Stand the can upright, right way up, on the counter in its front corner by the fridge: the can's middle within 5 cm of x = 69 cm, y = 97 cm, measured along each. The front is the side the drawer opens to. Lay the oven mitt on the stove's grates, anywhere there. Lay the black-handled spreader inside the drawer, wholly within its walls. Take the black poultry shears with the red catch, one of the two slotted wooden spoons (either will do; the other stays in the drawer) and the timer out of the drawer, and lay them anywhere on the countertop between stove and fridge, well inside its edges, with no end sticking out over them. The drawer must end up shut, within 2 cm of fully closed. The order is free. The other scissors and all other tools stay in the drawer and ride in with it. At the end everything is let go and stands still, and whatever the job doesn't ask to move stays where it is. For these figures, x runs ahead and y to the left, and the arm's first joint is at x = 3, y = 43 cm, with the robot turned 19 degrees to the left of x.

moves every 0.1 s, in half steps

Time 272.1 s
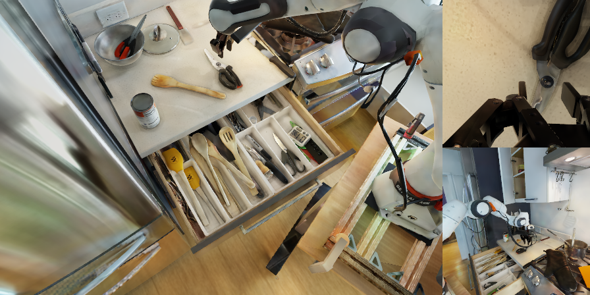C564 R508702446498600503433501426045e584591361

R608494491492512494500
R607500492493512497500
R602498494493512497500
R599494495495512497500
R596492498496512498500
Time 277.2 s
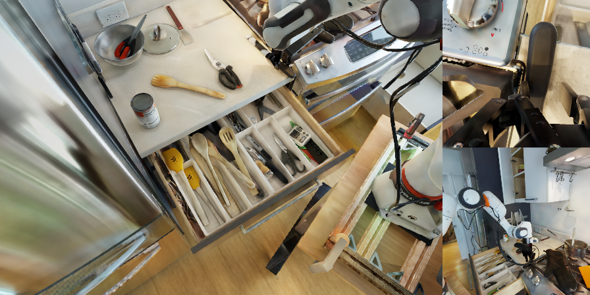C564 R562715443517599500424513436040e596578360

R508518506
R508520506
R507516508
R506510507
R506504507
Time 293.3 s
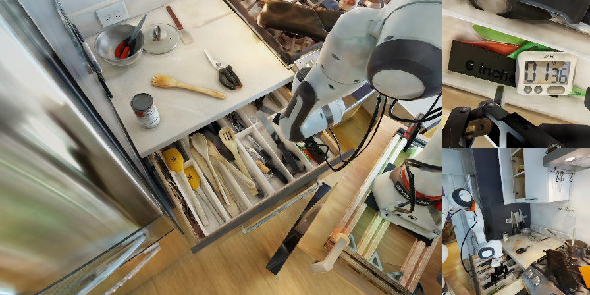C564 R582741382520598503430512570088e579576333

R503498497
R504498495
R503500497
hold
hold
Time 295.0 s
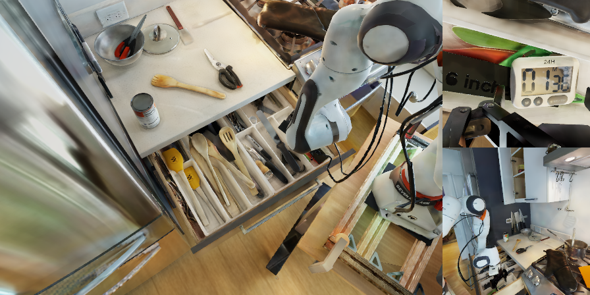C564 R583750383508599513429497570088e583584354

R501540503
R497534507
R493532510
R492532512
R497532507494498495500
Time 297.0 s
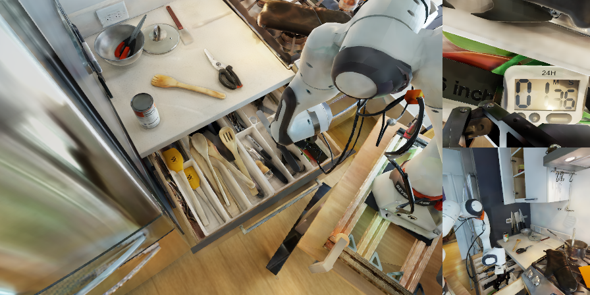C564 R582757385521598500431515570088e572591344

R500494500
R500494500
R500496500
R498496499
R499496497
R499496497
R499496497
R499496497
R499496497
R499496497
R501496498
R502498496
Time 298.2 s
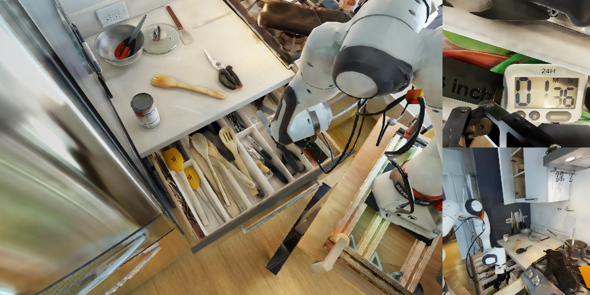C564 R582757385521598500430515570088e572591344

R503498497
R503498497
R503500497
hold
hold
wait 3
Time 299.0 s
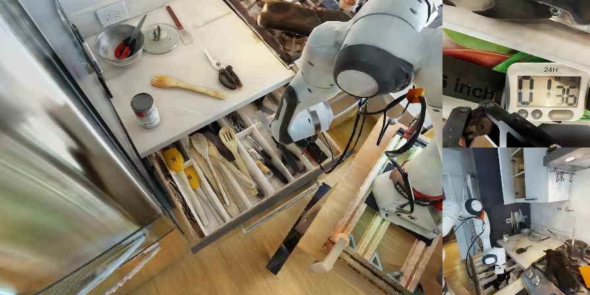C564 R583757385521598500431515570088e573590344

R498500499500500500460
R498500499500500500460
R500500500500500500460
R500500500501500498460
R500500500501500498460
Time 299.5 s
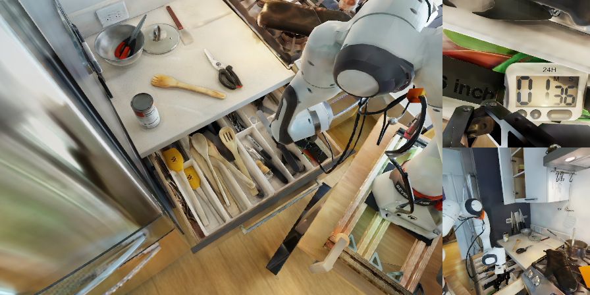C564 R582756385521598500430515570085e573589343

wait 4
R498466499
R496432498
R495386497
R490352493
R490330489
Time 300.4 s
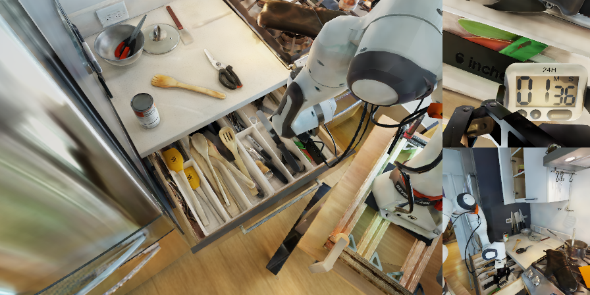C564 R582743386523597501430516570085e576581334

R490322484
R480328495497504505490
R471336506497504505490
R460372530498496510490
R449404549499488513490
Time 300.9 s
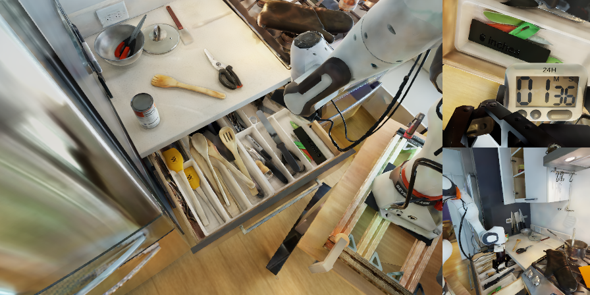C564 R578715388522597500429517568085e593562321

R443430566499480513490
R453450564500482509490
R447464581502478510490
R446474594502474510490
R438480606501472512490
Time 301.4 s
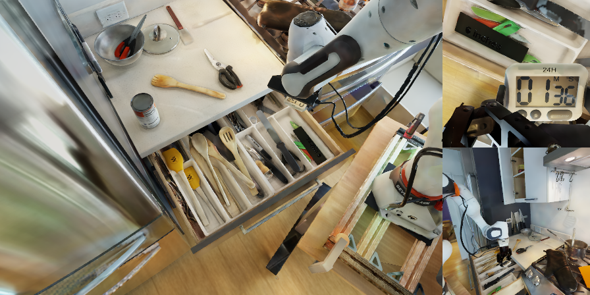C564 R570708396516599499420513558085e598559324

R446486594503478508490
R444494597503476508490
R439502599502474505490
R432506608501472507490
R445508596503476503490
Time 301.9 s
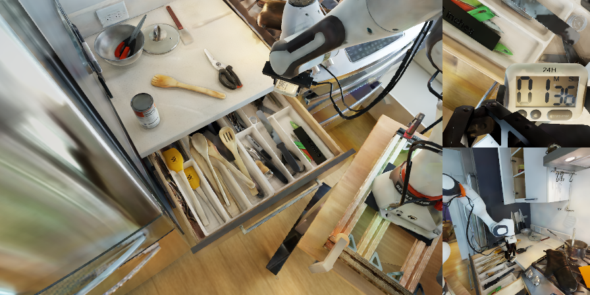C564 R561705408509600500412508546085e595562329

R446510598503476503490
R441512598502474505490
R433512606501472507490
R444514593501476507490
R443516595499476506490
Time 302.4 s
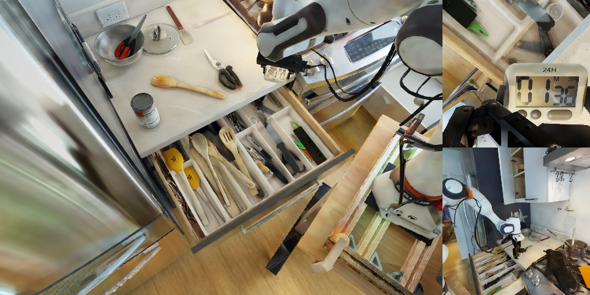C564 R553705421505600500405505532085e590568336

R440520596499474506490
R434522604500472509490
R445522589501478507490
R454544576500484504490
R462560562501488503490
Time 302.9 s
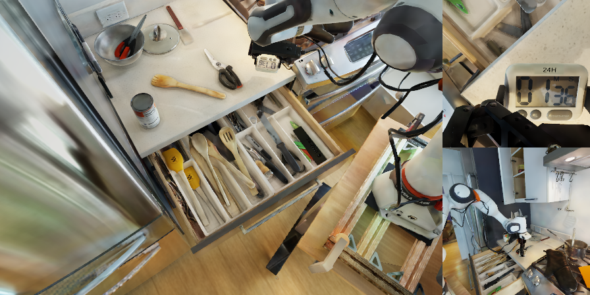C564 R546706433501600499402501520085e586574343

R464568554502490501490
R469566547502492501490
R474560541
R480554535
R483548532
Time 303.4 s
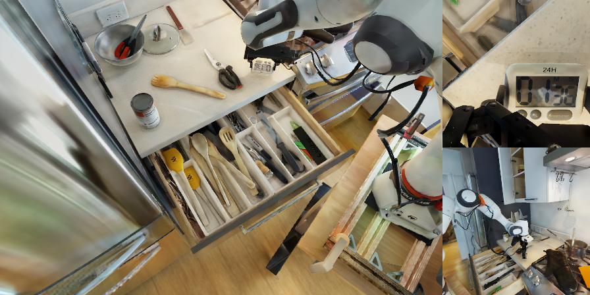C564 R543713436501600498401502517085e582580347

R487544529
R487538529
R487538529
R487538529
R487540529505500503490
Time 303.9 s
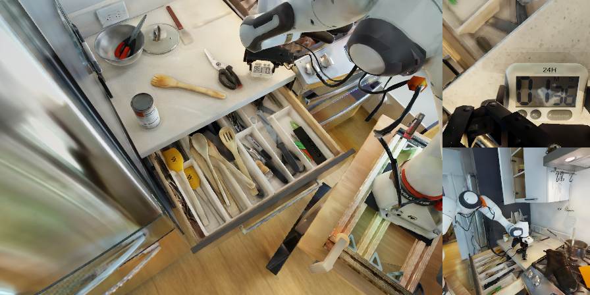C564 R543717436502600497401502517085e581582349

R488538530505500503490
R488534530505500503490
R488528530507498503490
R487526529507498503490
R487524529507498503490
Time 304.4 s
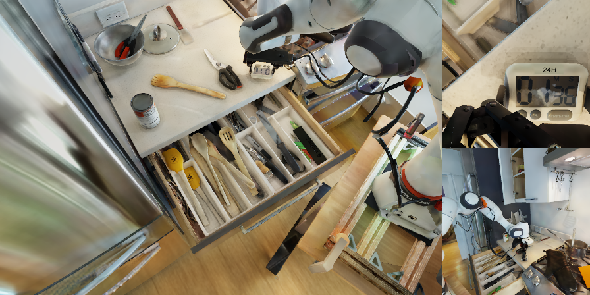C564 R543718436502600497401502516085e580584349

R487522529507500503490
R490522526505500503490
R493516519
R497510512
R497502505
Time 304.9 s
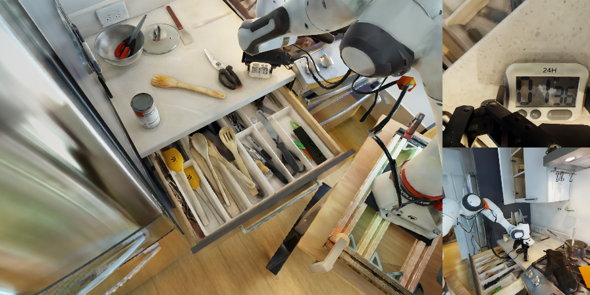C564 R541721439501600500401501516085e580586351

hold
hold
hold
hold
R502500496500500500514
R502500496
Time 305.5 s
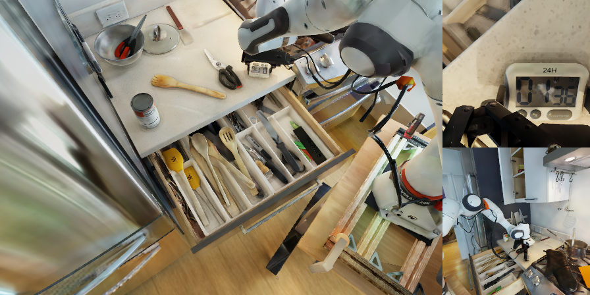C564 R541721440500600500401500516087e579587351

R502500496
R502500496
R502498496
R502496496
R501496498
R501496498
R501496498
R501496498
R501462498
R501430498
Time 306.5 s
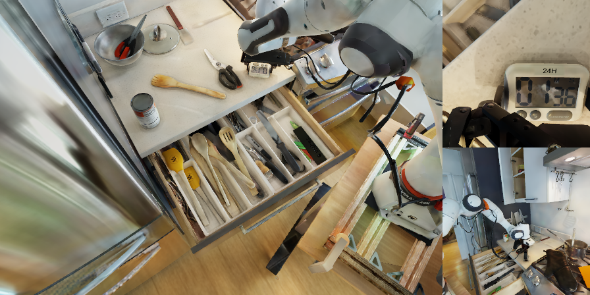C564 R541722440500600500401500516088e579587351

R503396470500498500500
R510376441498494499500
R516404404495492496500
R521438378494490495500
R529472366494490495500
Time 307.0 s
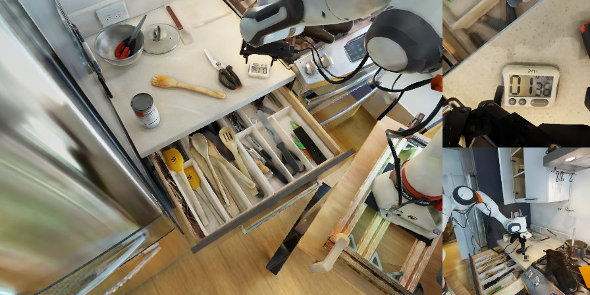C564 R538706435498600502401497512088e585576344

R532490393496492494500
R532496402500492496500
R530496406502492496500
R528496396502490496500
R522492413502492496500
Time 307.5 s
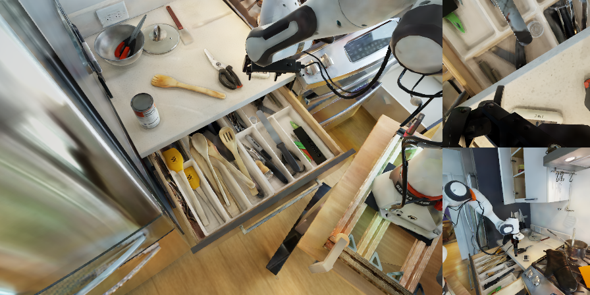C564 R541707415499600499400499504088e589569337

R522490411502492496500
R521490408501490498500
R523490398501490498500
R520490414503492499500
R519490412503492499460
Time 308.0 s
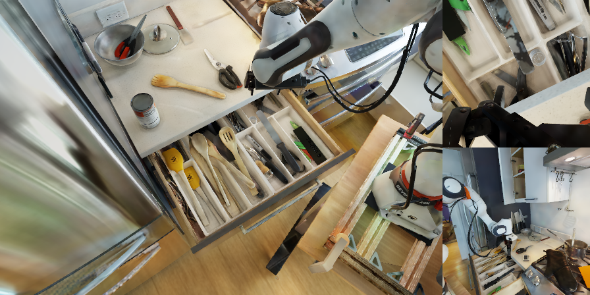C564 R542708400500600499400500497087e593564331

R519490407503490499460
R518492398500490500460
R517492415500492500460
R516492413500492500460
R518492409502492501460
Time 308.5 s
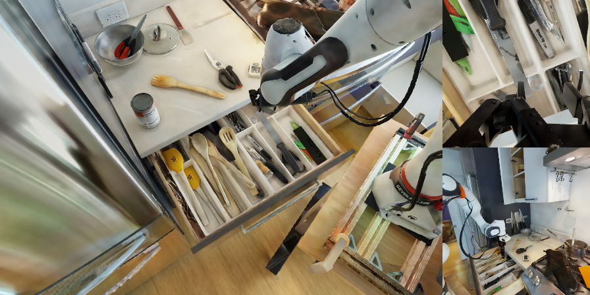C564 R543709386501600499401501489043e598560327

R516494399502490501460
R514492414502492501462
R514492412500492500472
R515492410499490502481
R515494401501490503491
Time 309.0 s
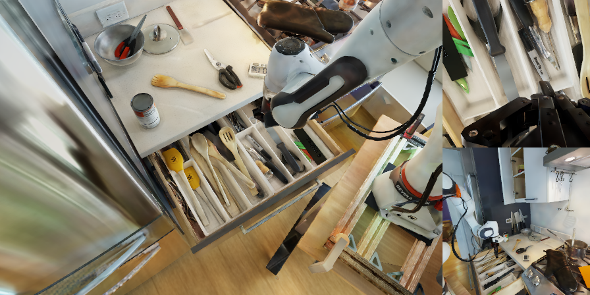C564 R544710371501600500402501482000e602557323

R514494418501492503500
R514494414502492501500
R515494410500492500500
R515494401499490502500
R514494418499492502500
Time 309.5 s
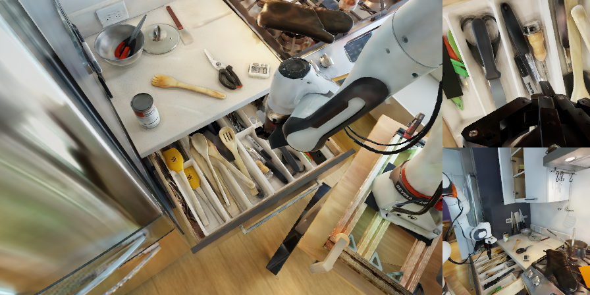C564 R545711355501600500403501475000e606555320

R513494416499492502500
R514494414501492503500
R514496403501490503500
R514496418499492502500
R515496416499492502500
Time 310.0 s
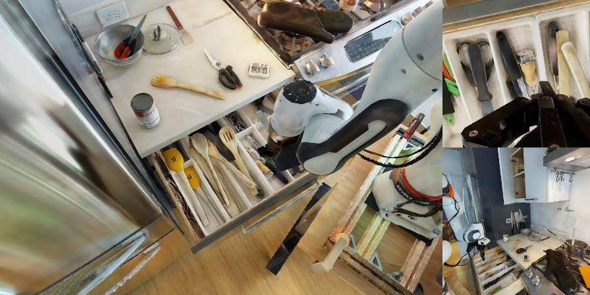C564 R546712340501600500405500468000e609554318

R514496414500492500500
R513496405500490500500
R513496420500492500500
R514496418499492502500
R515496416501492503500
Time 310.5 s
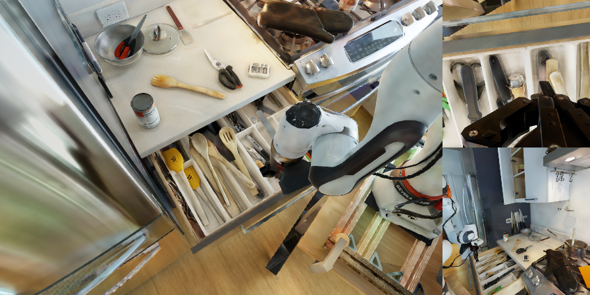C564 R546712326501600500408501461000e610554315

R515498406501490503500
R515496421500492500500
R516498419500492500500
R514498418500492500500
R514500407500490500500
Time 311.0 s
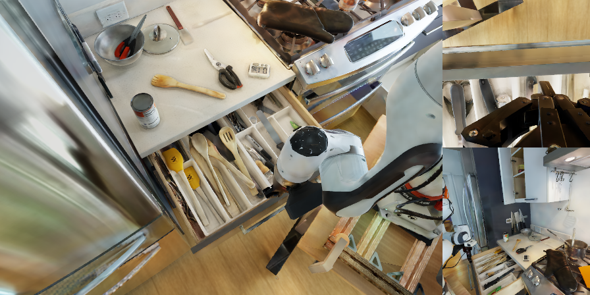C564 R547713311501600500411500455000e610554311

R515500425500492500500
R513516429502492501500
R514532432502492501500
R513542433502494501500
R514568442
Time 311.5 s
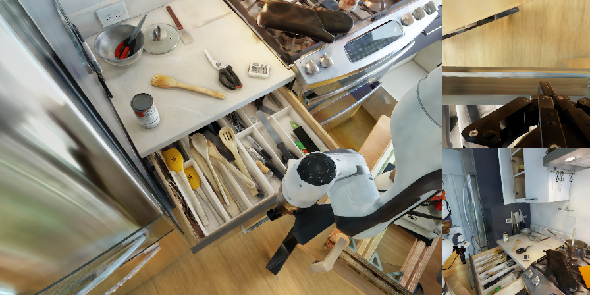C564 R548716297499600499414499448000e607555307

R510586454
R507578470
R500590485
R494596493
R492606498
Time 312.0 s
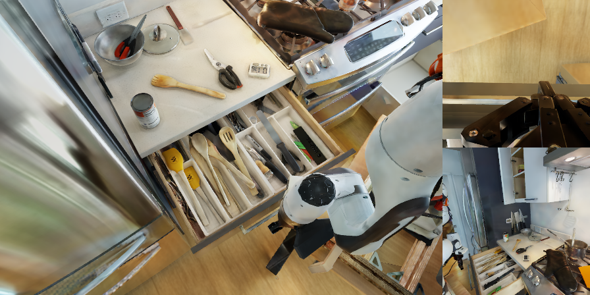C564 R550728292499600500414499448000e593562300

R492614503
R488602512
R483588523
R477560531
R472536536
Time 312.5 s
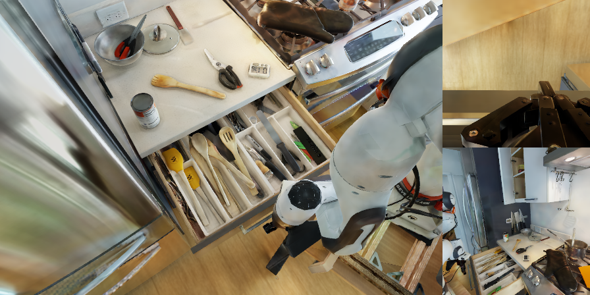C564 R549742295499600500413500450000e579574299

R472518536
R473508534
R473504540501496498500
R468504551504496500500
R454504576510498502500
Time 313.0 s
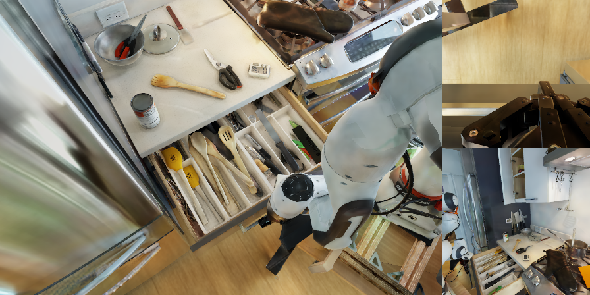C564 R546743299499600500414499450000e577575302

R443504595514498504500
R436504605515498505500
R430504613518500508500
R428504617520500509500
R433504612520498509500
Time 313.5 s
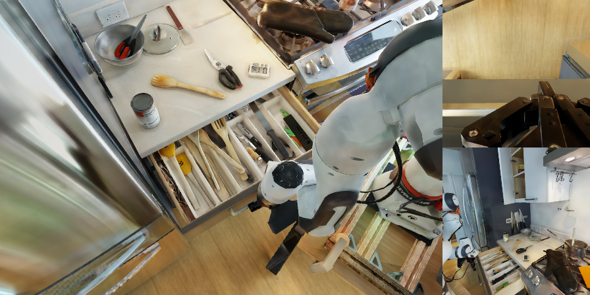C564 R536743314495600507413499450000e575577303

R434504608520496509500
R435504607520496509500
R438506601520496509500
R438506601520496509500
R434506604520496509500
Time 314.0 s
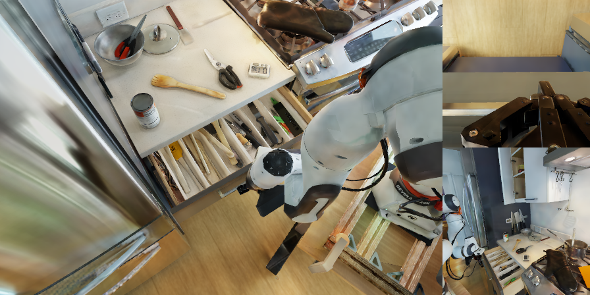C564 R527743329489598516413499450000e572581302

R435504602520496509500
R433504606522496510500
R432504609522496510500
R432504608522496510500
R432502609522496510500
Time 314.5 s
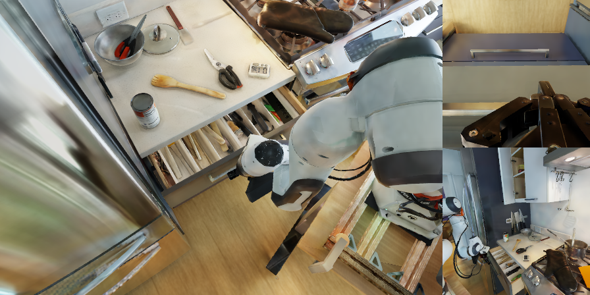C564 R518743344484596525413499450000e568586302

R431502611524496511500
R432502609523496508500
R431502611524496509500
R430500613524496511500
R432500609522496510500
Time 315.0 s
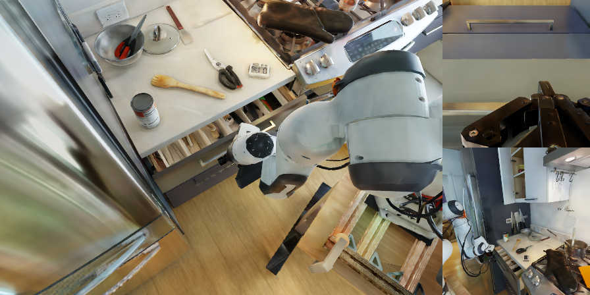C564 R509743360479592534413499450000e564593303

R433500606518496508500
R436500600515498505500
R444498587511498505500
R450498578508498502500
R457498568506496501500
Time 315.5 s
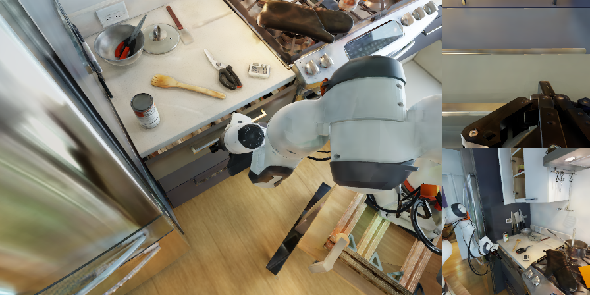C564 R501744372476589539413499450000e561599306

R462498557504496500500
R468498549
R474498537
R477500531
R479500530
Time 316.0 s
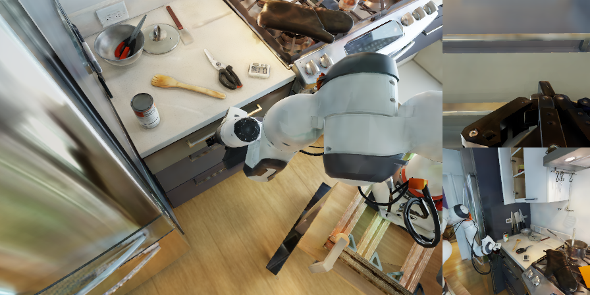C564 R498743378475588540413498450000e560601310

R482500525503496495500
R481500527501496494500
R478500529502496496500
R480500528
R481500527
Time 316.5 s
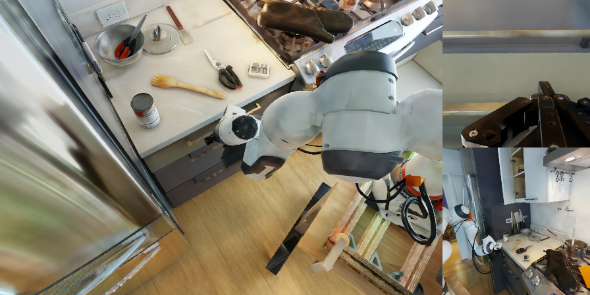C564 R497743380475588540413498450000e560601311

R483500523
R484500521
R487500518
R488500516502496496500
R488498516
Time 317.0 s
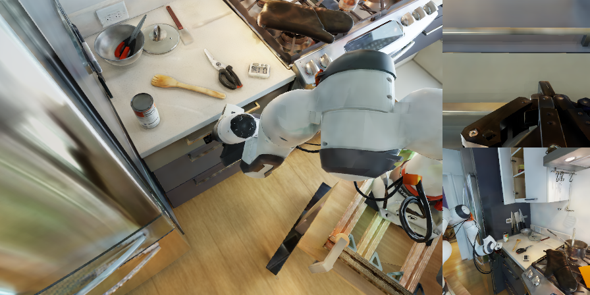C564 R496744381475588540414499449000e560602312

R490498513
R493498510
R495498506
R497498503
hold
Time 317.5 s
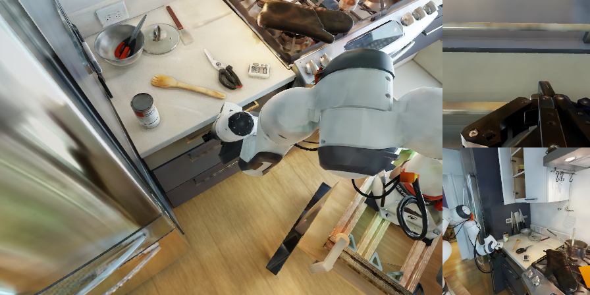C564 R495744383476588540414499449000e560602313

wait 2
R515498476
R528498454
R544492430
R562488410
R570484407
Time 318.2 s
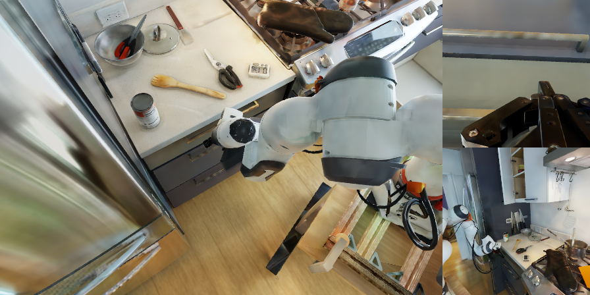C564 R496744376475588540416501446000e560601307

R582456404497506501540
R588428406497508501540
R589398413497508501540
R590378416495508502540
R579406435495508502540
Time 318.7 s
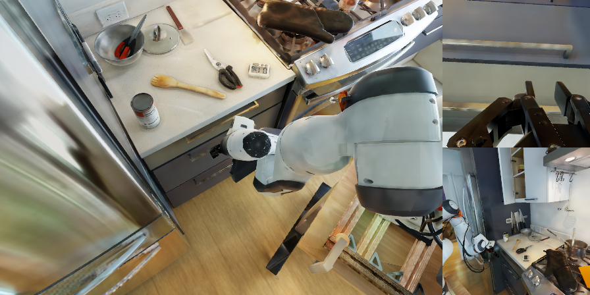C564 R503732363474587542416501446034e567591294

R580418442492508498540
R581428449493508497540
R569448461493506497540
R558466465493506497532
R550484473493504497523
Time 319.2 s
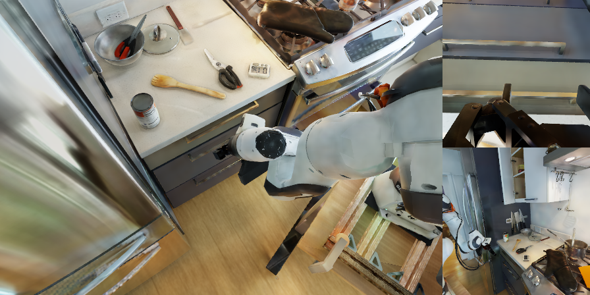C564 R509722358474587542415500447079e575581289

R544492481495504496514
R540496485495504496505
R536496484495504496500
R530494483495502497500
R519494487
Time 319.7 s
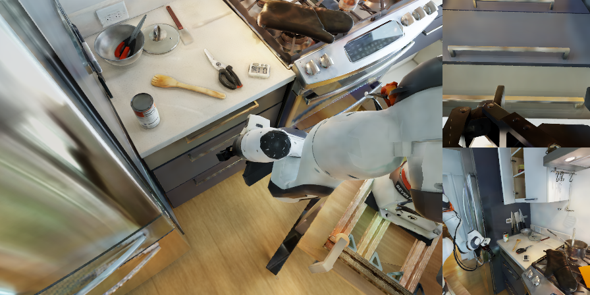C564 R513721357476588541414500449088e577579289

R510494492
R503496497
hold
R497502503
R496504505
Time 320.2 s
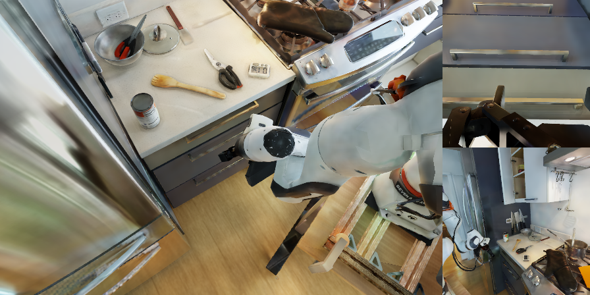C564 R514720356476589540414500449088e579577290

R496504505
R496504505
R496504505
R496504505
R496504505
R496504505
R496504505
R496504505
R495504502
R495504502
R496504500
R496502498
hold
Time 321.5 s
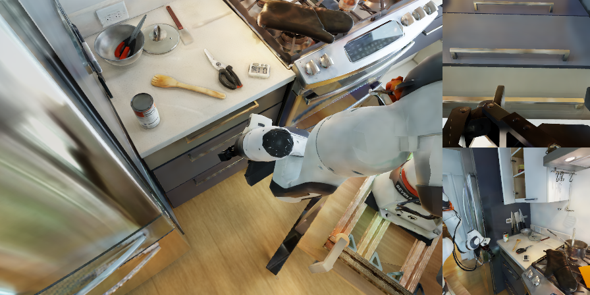C564 R514721356476588540414500449088e578578290

hold
hold
hold
hold
hold
